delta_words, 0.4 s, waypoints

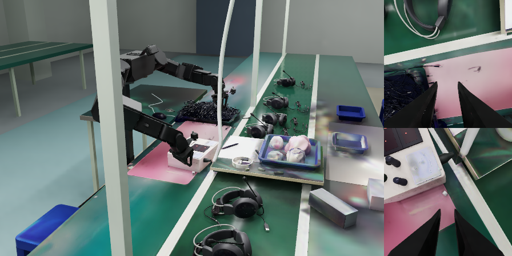R -19 731 1541, 34 89 31, 67 0 -75, 27. L 182 654 2148, 23 96 -13, -50 0 -87, 40. Camera 812, 0 34 94, 100 0 0

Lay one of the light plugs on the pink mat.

R right 13 down 14 away 8 tipnear 4 ccw 24 tipleft 2 open 1 L right 0 tipaway 0 close 1
